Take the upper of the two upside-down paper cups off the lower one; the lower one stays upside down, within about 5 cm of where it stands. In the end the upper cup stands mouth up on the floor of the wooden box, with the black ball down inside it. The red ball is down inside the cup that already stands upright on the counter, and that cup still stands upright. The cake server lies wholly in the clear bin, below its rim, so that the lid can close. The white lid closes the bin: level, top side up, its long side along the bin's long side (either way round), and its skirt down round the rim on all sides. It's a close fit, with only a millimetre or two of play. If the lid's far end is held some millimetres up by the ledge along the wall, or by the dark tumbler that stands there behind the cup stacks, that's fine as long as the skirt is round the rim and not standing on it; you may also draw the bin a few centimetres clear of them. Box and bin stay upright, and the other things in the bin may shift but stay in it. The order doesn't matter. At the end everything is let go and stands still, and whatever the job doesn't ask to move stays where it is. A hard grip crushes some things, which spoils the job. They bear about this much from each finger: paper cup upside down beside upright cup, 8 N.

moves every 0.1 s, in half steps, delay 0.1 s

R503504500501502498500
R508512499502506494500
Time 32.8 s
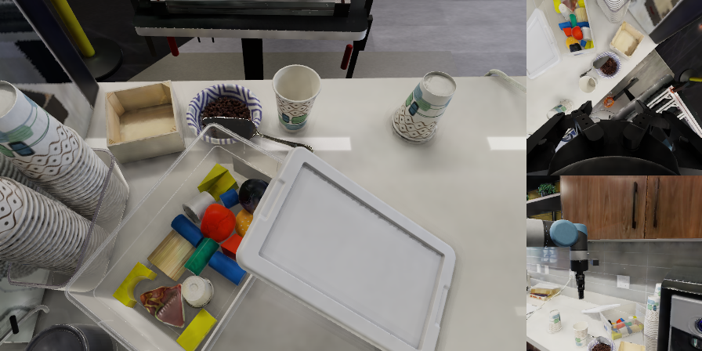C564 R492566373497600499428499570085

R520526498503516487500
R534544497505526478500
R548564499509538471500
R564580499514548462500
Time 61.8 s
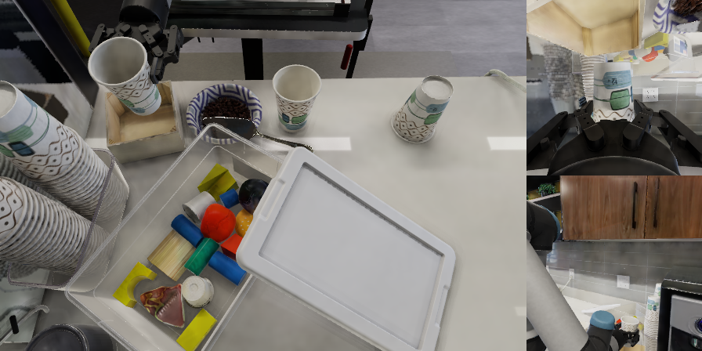C564 R444607339490509401599498490079

R486508501
R494504500
hold
hold
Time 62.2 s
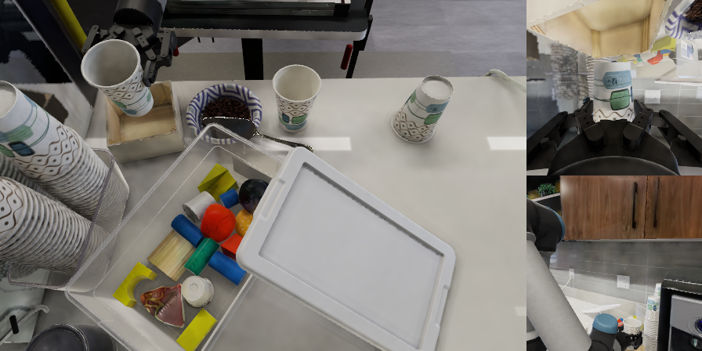C564 R441608340489509401599500489079

hold
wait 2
R498512499
R494544498
R490582497
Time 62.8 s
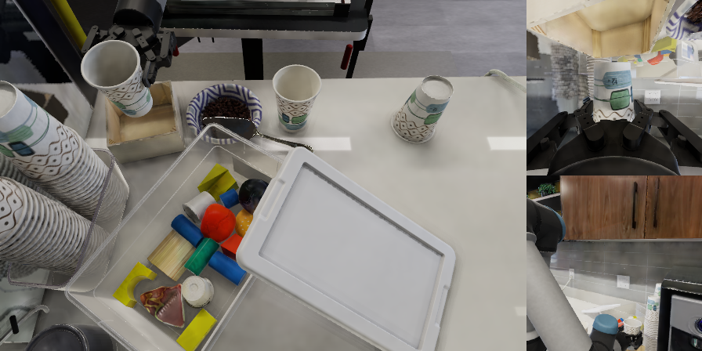C564 R441608339489509401599501489079

R490618499
R494632500
R500618503
R503586503
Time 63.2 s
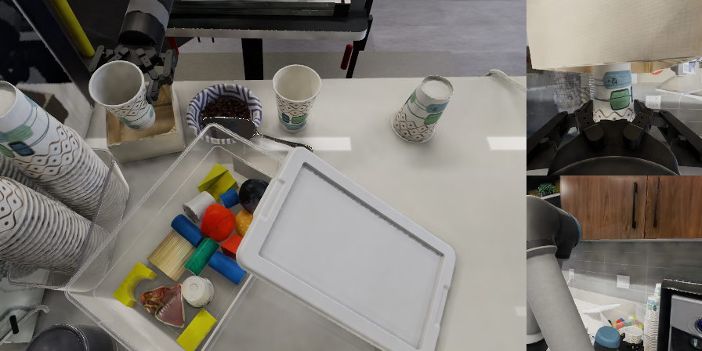C564 R439620339489509401599501489079

R505554504
R505530504
R503514503
R503508503
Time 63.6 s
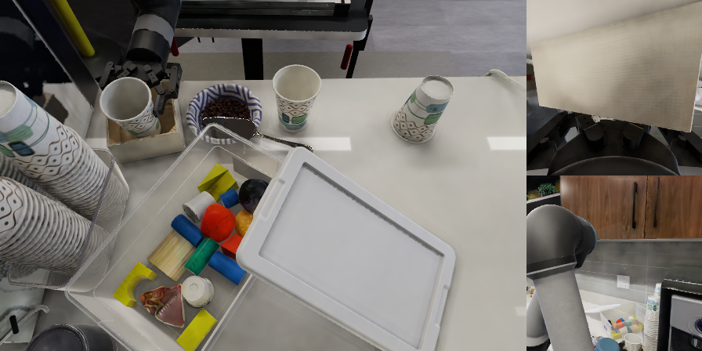C564 R439628339489508401599501489079

R504504501
R504502501
hold
hold
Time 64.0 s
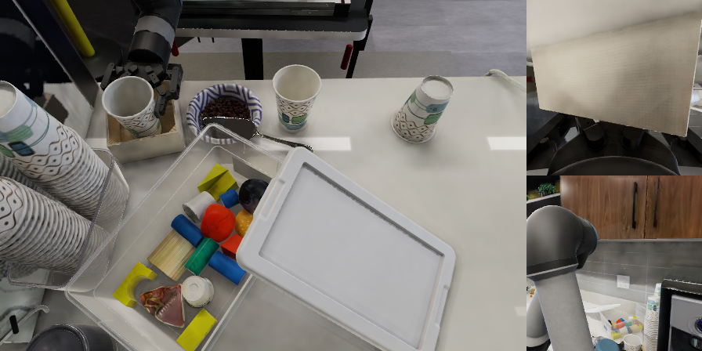C564 R440629339489509401599501489079

hold
R499498502500500500506
R499498502500500500506
R499498502500500500506
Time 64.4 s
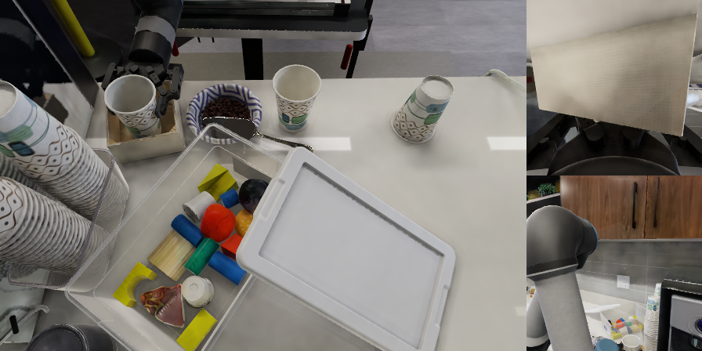C564 R440629340489509401599500489079

R499498502500500500506
R500496513
R502496525
R504494535
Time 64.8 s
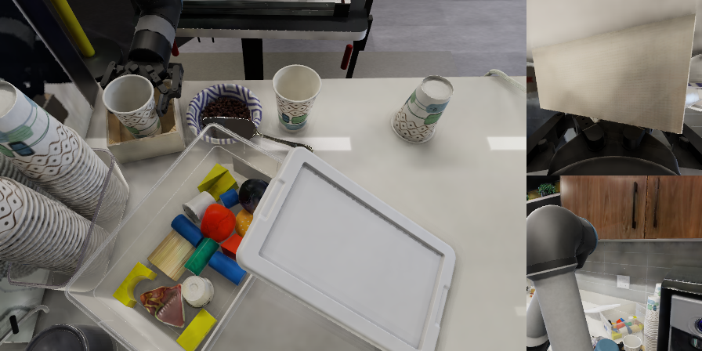C564 R440629340489509401599500489085

R503494542
R504492545
R503494542
R504462535
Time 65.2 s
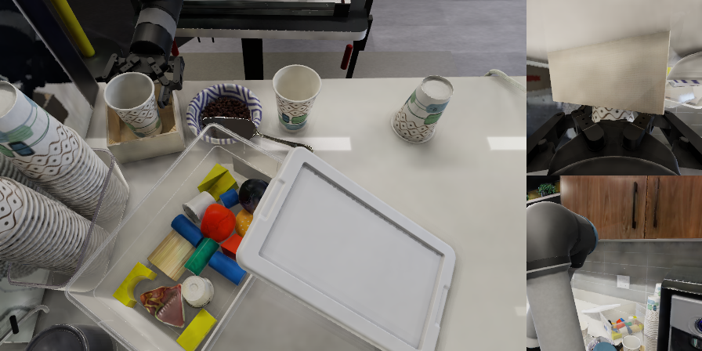C564 R440628345489509401599500489085

R504432529
R504402527
R503384524
R503406518
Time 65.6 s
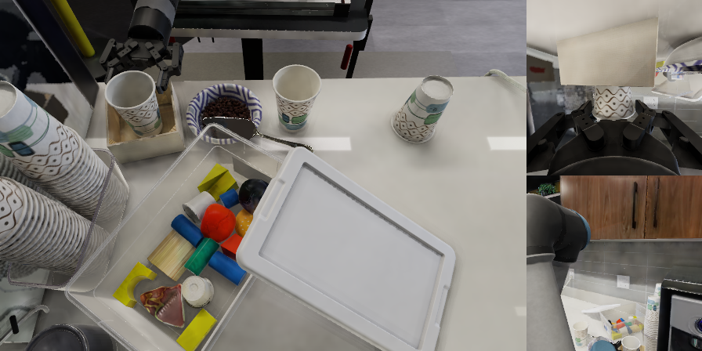C564 R441621349489509401599500489085

R501434511
R500462506
R499480502
R497490500
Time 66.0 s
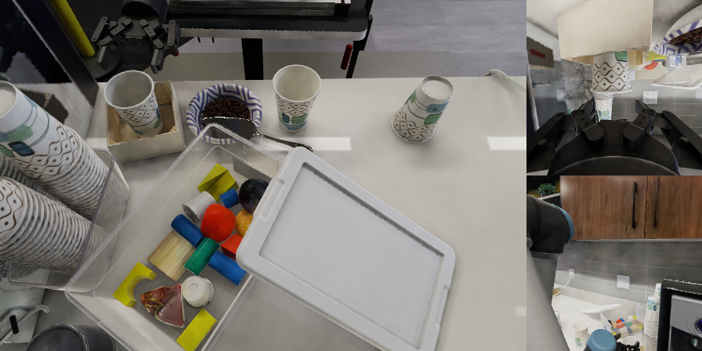C564 R441612351489509401599500489085

R497496500
hold
hold
hold
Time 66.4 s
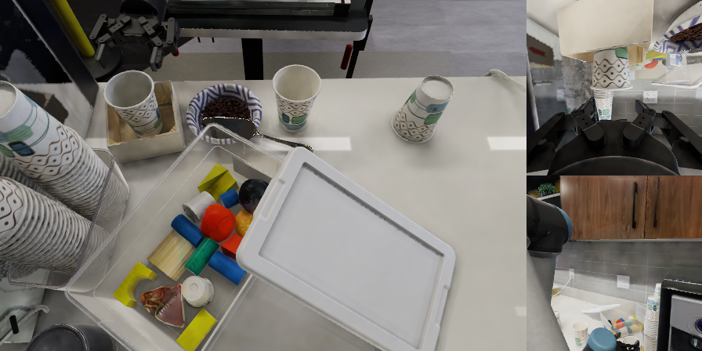C564 R441611351489509401599500489085

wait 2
R505496494497496500500
R518482479493484505500
R539460457489466509500
R569438435483444517500
R601420418481420523500
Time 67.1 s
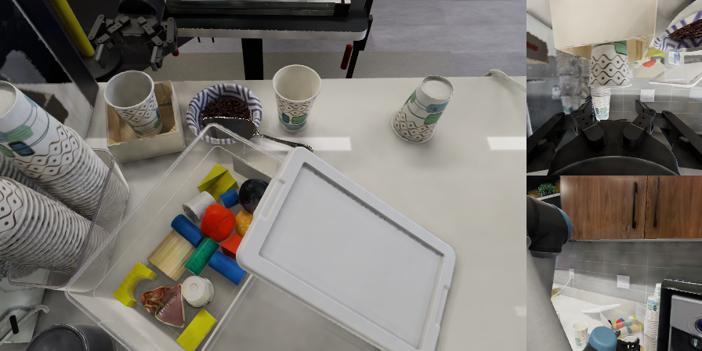C564 R443609348495506400600502495085

R635414413484398531500
R662418415490380539500
R680432425501368548500
R681450439513366559500
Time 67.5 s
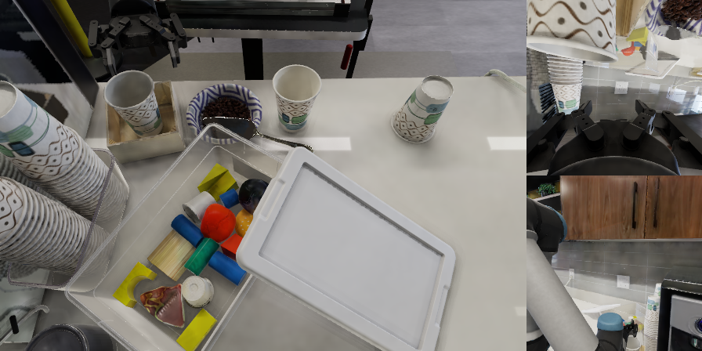C564 R457599338533500406593515533085

R668470448524372570500
R641486455529384580500
R610496454531400587500
R576498451530420588500
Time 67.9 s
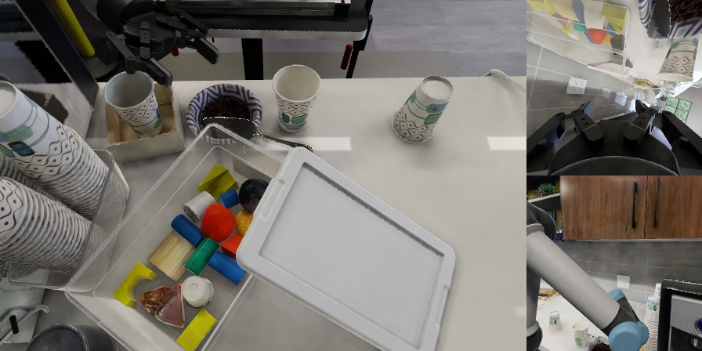C564 R478594331575521437556531577085

R550494448525438585500
R529490448519456574500
R516488456513472556500
R508490470506484536500
